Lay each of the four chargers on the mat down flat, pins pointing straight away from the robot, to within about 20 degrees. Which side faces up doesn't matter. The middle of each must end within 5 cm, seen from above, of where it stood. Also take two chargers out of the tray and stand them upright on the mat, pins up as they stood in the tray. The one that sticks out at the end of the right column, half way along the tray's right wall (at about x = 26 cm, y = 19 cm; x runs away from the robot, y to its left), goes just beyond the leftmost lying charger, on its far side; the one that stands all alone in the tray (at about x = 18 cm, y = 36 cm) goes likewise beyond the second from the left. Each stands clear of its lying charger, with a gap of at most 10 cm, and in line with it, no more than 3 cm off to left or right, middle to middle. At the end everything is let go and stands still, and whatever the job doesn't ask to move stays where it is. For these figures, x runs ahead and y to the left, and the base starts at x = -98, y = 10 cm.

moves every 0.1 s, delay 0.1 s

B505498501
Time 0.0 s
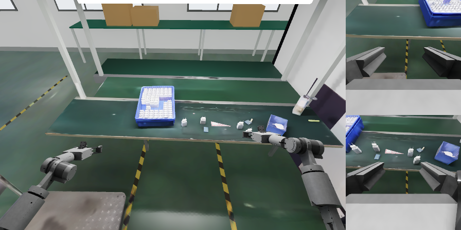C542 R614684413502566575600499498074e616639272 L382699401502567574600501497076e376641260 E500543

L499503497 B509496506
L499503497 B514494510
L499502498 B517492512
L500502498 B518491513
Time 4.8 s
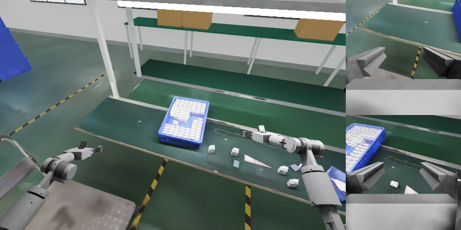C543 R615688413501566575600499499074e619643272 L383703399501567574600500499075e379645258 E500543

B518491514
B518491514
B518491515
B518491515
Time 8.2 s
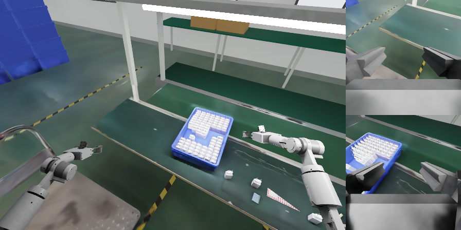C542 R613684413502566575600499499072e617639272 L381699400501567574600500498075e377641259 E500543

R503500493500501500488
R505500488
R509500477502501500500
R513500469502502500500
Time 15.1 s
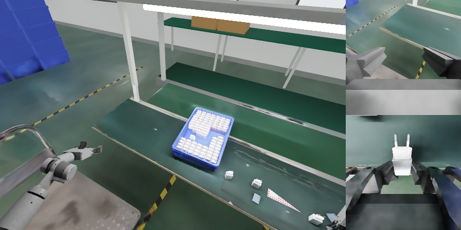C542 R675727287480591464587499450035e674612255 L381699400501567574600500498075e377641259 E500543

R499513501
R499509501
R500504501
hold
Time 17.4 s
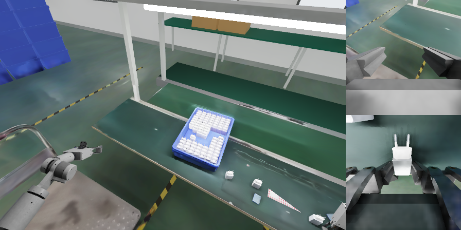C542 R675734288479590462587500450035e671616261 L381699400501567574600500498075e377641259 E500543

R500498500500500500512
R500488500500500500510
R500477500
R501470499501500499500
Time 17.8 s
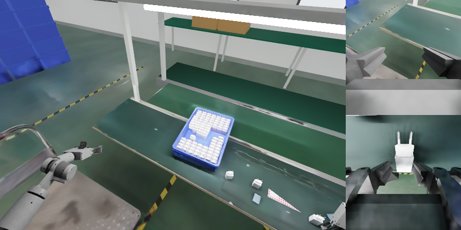C542 R674731288478590462587500450045e672615258 L381699400501567574600500498075e377641259 E500543

R500467500503500498500
R499469501508500495513
R499472502512500493513
R498484503518499490510
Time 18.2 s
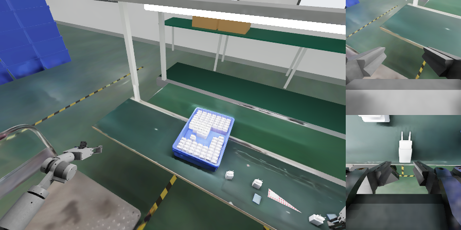C542 R674717289483594471586500450050e677608245 L381699400501567574600500498075e377641259 E500543

R497495505523499487500
R495499504526500486500
R495500504527500485500
R494500504528500484500
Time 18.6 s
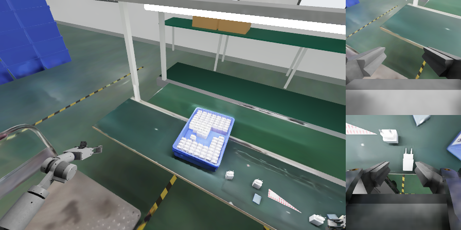C542 R673714294503600506587500450055e673601219 L382699400501567574600500498075e377641259 E500543

R494499506528500484500
R493499506528500484500
R493499506528500484500
R491499505528500484500
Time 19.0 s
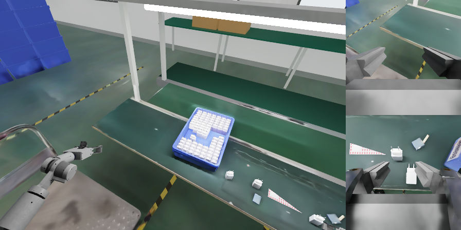C542 R672714298524588542587500451055e652601194 L382699400501567574600500498075e377641259 E500543

R491499506528500485500
R491499506525500487500
R492499507523501488500
R493499506517501491500
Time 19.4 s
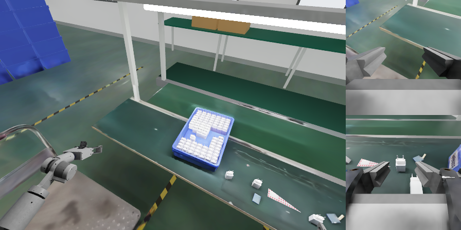C542 R669713300541553574587500451055e613610187 L382699400501567574600500498075e377641259 E500543

R494499505512500494500
R497499503507500497500
R499499502503500498500
hold
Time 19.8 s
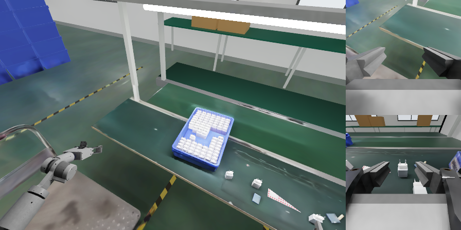C542 R667713302545538581587500451055e604617194 L382699400501567574600500498075e377641259 E500543

Re505499499
Re506499498
hold
hold
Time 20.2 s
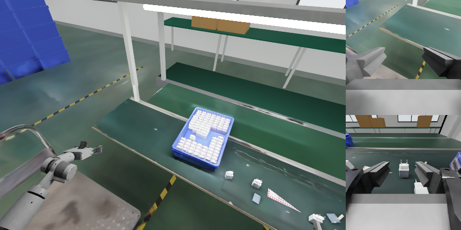C542 R666713302546537581587500451055e604617194 L382699400501567574600500498075e377641259 E500543

hold
hold
hold
hold
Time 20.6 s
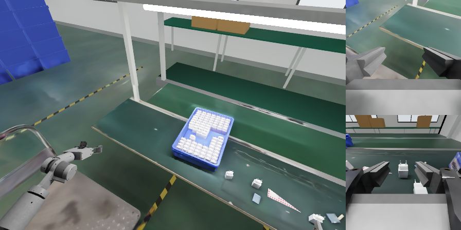C542 R667713302546537581587500451055e604618194 L382699400501567574600500498075e377641259 E500543

hold
R501503501
R502505503500501500500
R505513508
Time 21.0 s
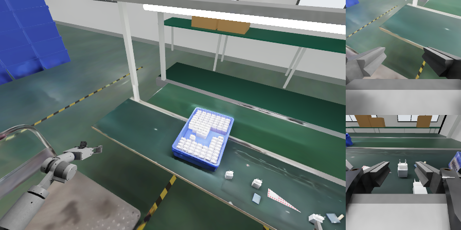C542 R667714302546537581587500451055e605618195 L382699400501567574600500498075e377641259 E500543

R507520513500502501500
R509523517
R509525518e518518527
R510525518e521518529
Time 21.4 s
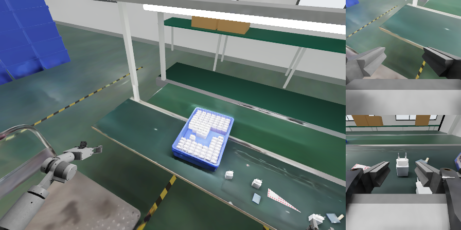C542 R670723307547538580586500449055e607624203 L382699400501567574600500498075e377641259 E500543

R510524518
R507517513500500499495
R504510509500500499495
R502504505501500500472
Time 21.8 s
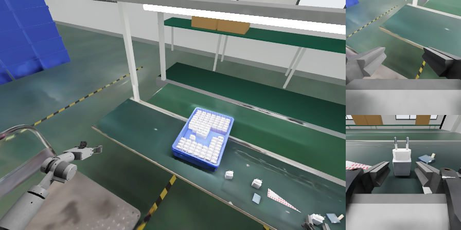C542 R673731313548537580586500449054e613630213 L382699400501567574600500498075e377641259 E500543

R500502502500500501475
R500500501500500500484
R500501499500500500492
R500500500500500500492
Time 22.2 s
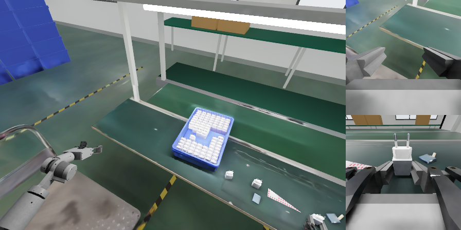C542 R674732313548537580586500449035e614631215 L382699400501567574600500498075e377641259 E500543

R500500500500500500492
hold
R500496500
R500491500
R500484500499500501490
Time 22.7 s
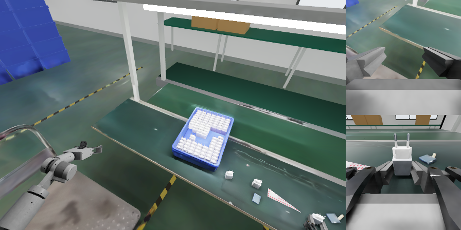C542 R674732314548537580586500449035e614631215 L382699400501567574600500498075e377641259 E500543

R500480499497500501490
R499483498493500504490
R499488498489500507490
R499494498484500509490
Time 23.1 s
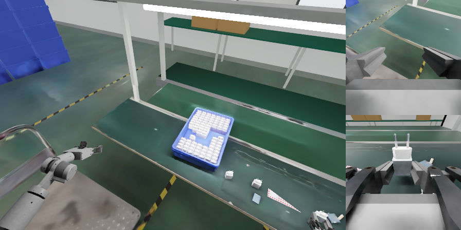C542 R674724314546543578586500449035e612626205 L382699400501567574600500498075e377641259 E500543

R499499498479499511490
R499501498476499514490
R499501499474499515490
R499499500473499515490
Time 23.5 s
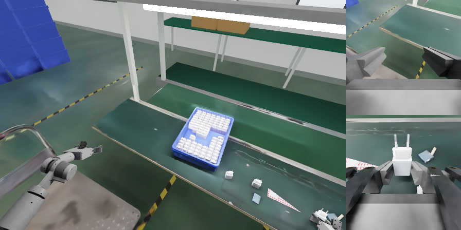C542 R673724313534575557586500449035e630619201 L382699400501567574600500498075e377641259 E500543

R499498501473499515490e556505547
R499498502473499515490e549509561
R498498503473500516490
R499497504474500515490
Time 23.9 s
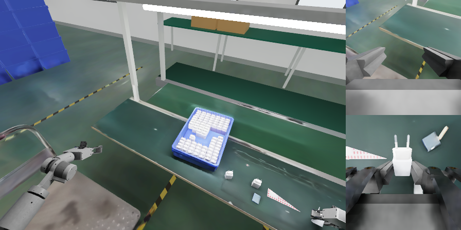C542 R672725312516595526586500449036e651620216 L382699400501567574600500498075e377641259 E500543

R498497505474500515490
R498497504476500514490
R499496506479500513490
R499503504484500510490
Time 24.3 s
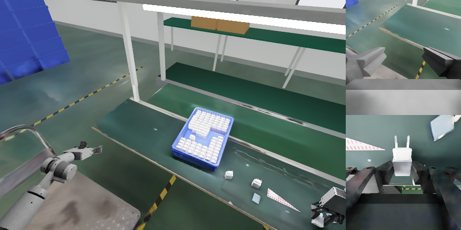C542 R671725311493599487586499450036e664621250 L381699400501567574600500498075e377641259 E500543

R499508505488501507490
R499513503493501504490
R499516504497500502490
R499515502
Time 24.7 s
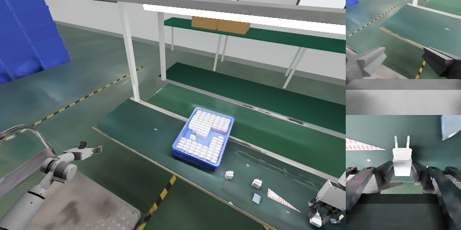C542 R671729312482593469586500449035e663620273 L381699400501567574600500498075e377641259 E500543

R500513501
R500508501
R500504501
hold
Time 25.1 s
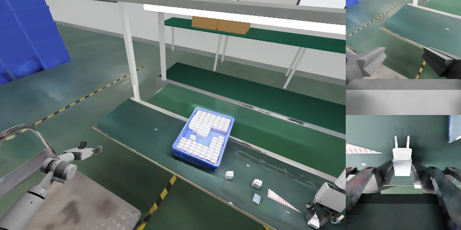C542 R671733312482593468586500449035e661621277 L381699400501567574600500498075e377641259 E500543

hold
hold
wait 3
R500500500500500500514
R500499500500500500512
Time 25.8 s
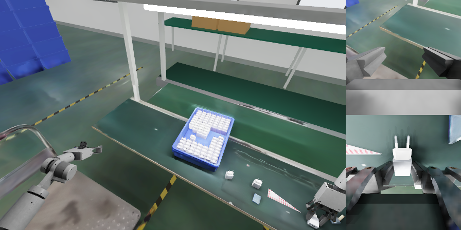C542 R671734312482593468586500449036e661621277 L381699400501567574600500498075e377641259 E500543

R500488500500500500510
R500478500
R498470498501503499500
R497465498503505498500
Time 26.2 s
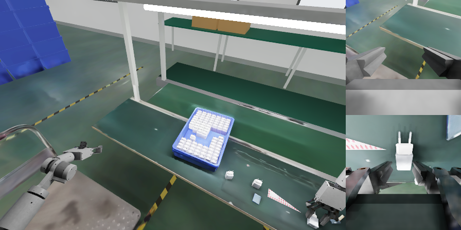C542 R670730312481593468587500450044e662620275 L381699400501567574600500498075e377641259 E500543

R492465493508511495513
R486466490512517492513
R478477484516519486510
R473489481519520481500
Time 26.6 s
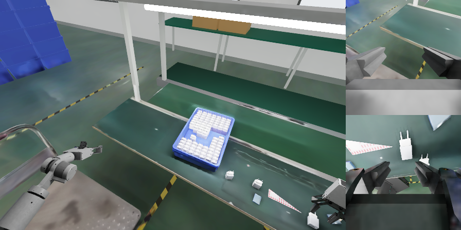C542 R667714312485597482576500435054e666620255 L382699400501567574600500498075e377641259 E500543

R469496478519519478500
R468499478518519475500
R466500479518511474500
R466499482517503473500
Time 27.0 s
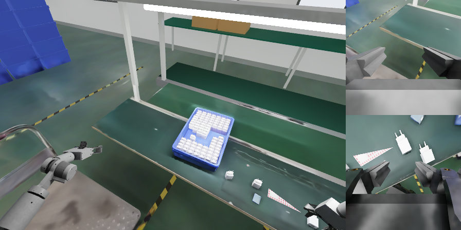C542 R656711305518598510552499415055e647624221 L382699400501567574600500498075e377641259 E500543

R466498481517494474500
R464498482518487474500
R467499481517485476500e449471454
R467498484517483477500
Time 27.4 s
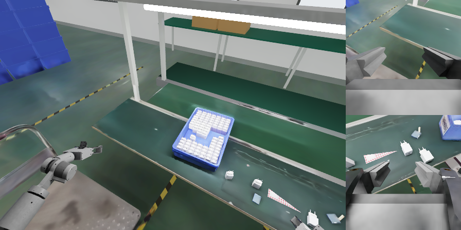C542 R641711297554574540558502419055e616619196 L382699400501567574600500498075e377641259 E500543

R473498488514483482500
R478497493511483487500
R488498496506489493500e523503503
R496498499502494496500e523505506
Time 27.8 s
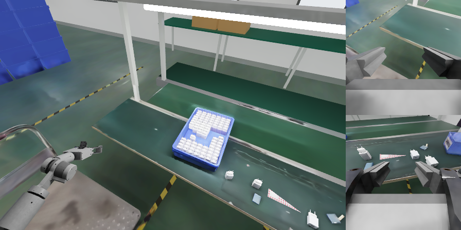C542 R630711292557552564574501433055e610614189 L382699400501567574600500498075e377641259 E500543

R500499502501498498500
hold
hold
hold
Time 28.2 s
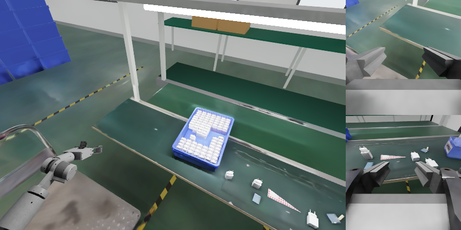C542 R630710292556549567577500436055e615615191 L382699400501567574600500498075e377641259 E500543

hold
B505500505
B510499511
B515499516
B519499517
B520500520
B520500520
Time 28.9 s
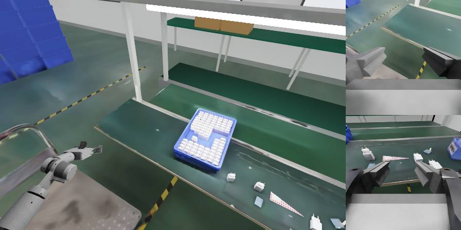C542 R632711288556549567577500436055e617616186 L382700395501567574600500499075e378642254 E500543

B520500521
B520500521
B520500521
B520500521
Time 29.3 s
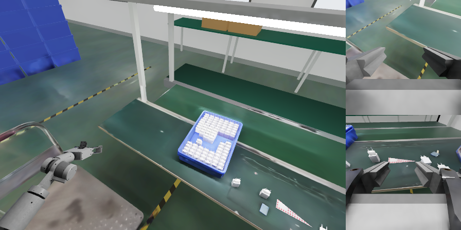C542 R633711293556549567577500436055e618616191 L383700400501567574600500499075e380642259 E500543

B521500521
B521500521
B521500520
B520500520
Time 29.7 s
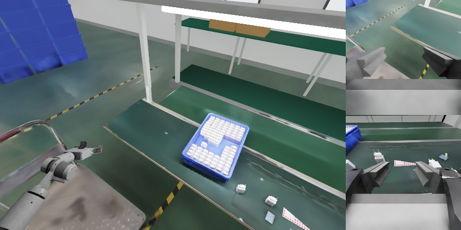C542 R633709291556549567577500436055e619614189 L383698398500567574600500499075e380640256 E500543

B520500521
B520500521
B520500521
B520500521
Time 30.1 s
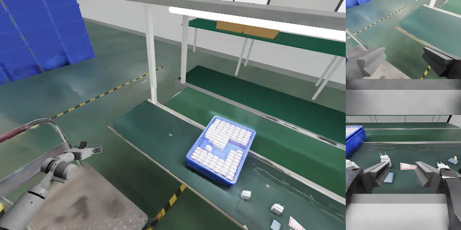C543 R631713290556549566576500435055e616618188 L383702399501567574600500498075e378643258 E500543

B520500521
B520500521
B521500521
B521500521
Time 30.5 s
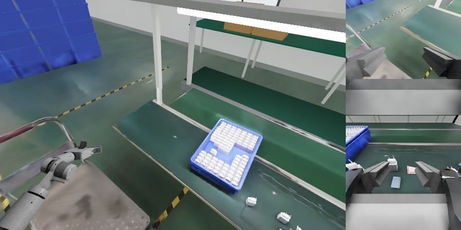C542 R633713289556549567577500436055e618618187 L383702395500567574600500499075e379643254 E500543

B521500521
B516500515
B510500510
B506500506
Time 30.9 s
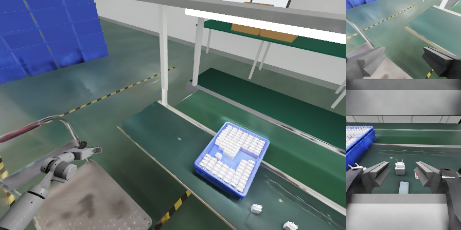C543 R632713287556549567577500436055e617619184 L383702394501567574600500499075e379644253 E500543

hold
hold
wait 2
R500502502
R500505504
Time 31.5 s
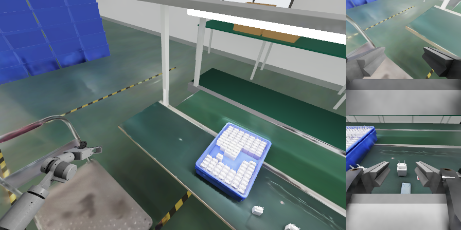C543 R633714286556549567577500436055e617619185 L383702394501567574600500498075e379644253 E500543

R503515509500501501500
R506523513
R509527515e509521527
R511529515e510521529
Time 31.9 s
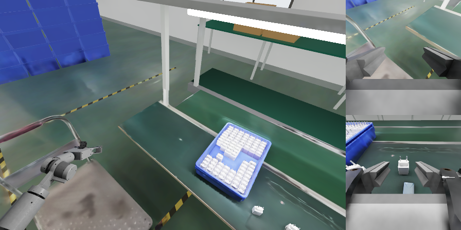C543 R634721290556550566576501435055e617623190 L383702394501567574600500498075e379644253 E500543

R511529516
R511529516
R507520511500501500495
R505512507500500500495
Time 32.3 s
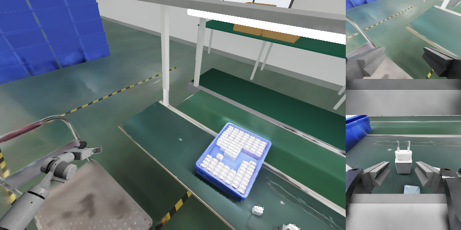C543 R638733295556550566576501435055e619631200 L383702394501567574600500498075e379644253 E500543

R502506504500500500472
R501502502500500500475
R500500501500500500485
R500500500500500500492
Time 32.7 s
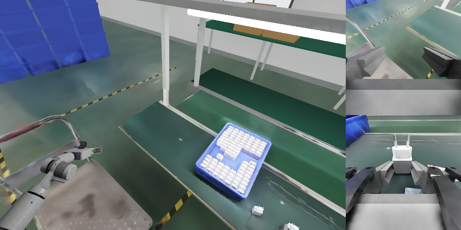C543 R639735297556550566576501434035e619632203 L383702394501567574600500498075e379644253 E500543

R499500500500500500492e504501503
R500500500500500500492e504501503
hold
hold
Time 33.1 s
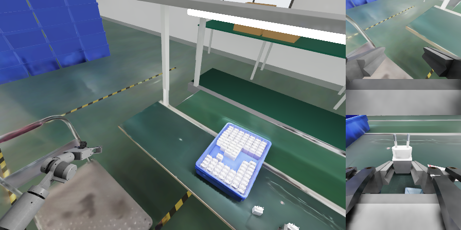C543 R639735297556550566575501434035e620632203 L383702394501567574600500498075e379644253 E500543

R499496500
R500491500
R500485500499500501490
R500480499498500501490
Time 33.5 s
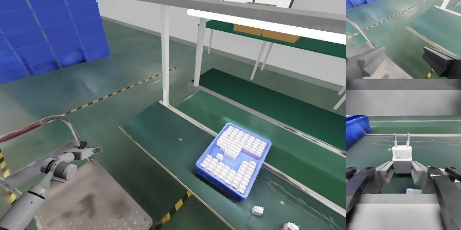C543 R639733297556550566576501435035e621631201 L383702394501567574600500498075e379644253 E500543

R501482499494500505490
R501487498490500508490
R501494498486501513490
R499500498482502517490
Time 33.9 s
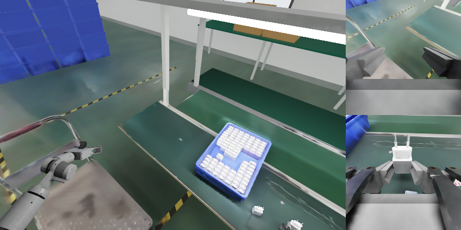C543 R639727297551562559576499435035e627626195 L383702394501567574600500498075e379644253 E500543

R499501499480502520490
R498501498478502521490
R498501498477501521490
R497500501477501521490
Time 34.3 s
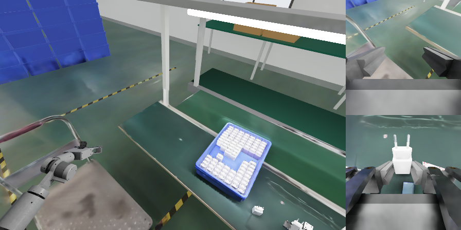C543 R639728295530589534575499434035e644624203 L383702394501567574600500498075e379644253 E500543

R498499501476501521490
R498498501476500521490
R498498501477501521490
R498498501477501521490
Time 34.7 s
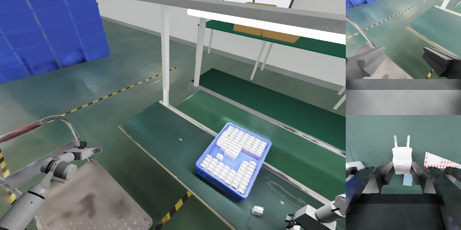C543 R638728295504600504575499434035e661624223 L383702394501567574600500498075e379644253 E500543

R497497501479501519490
R497497501481501517490
R497503501485500514490
R497507502489501510490
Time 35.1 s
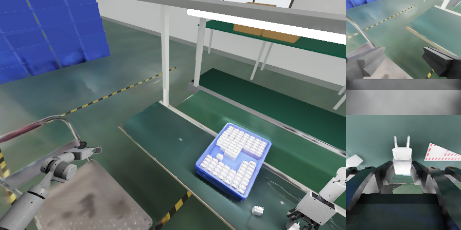C543 R638728295474592471574500433035e664626248 L383702394501567574600500498075e379644253 E500543

R498512501493501506490
R498516501496500503490
R499515500
R499512500
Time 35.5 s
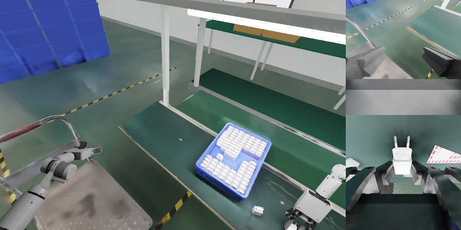C543 R638734295467587463574499433035e661628259 L383702394501567574600500498075e379644253 E500543

R500507500
R499503500
hold
R500500499
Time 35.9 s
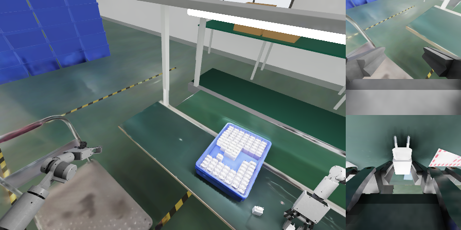C543 R638737295467587463574499432035e660629260 L383702394501567574600500498075e379644253 E500543

hold
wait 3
R500499500500500500514
R500498500500500500512
R500488500500500500510
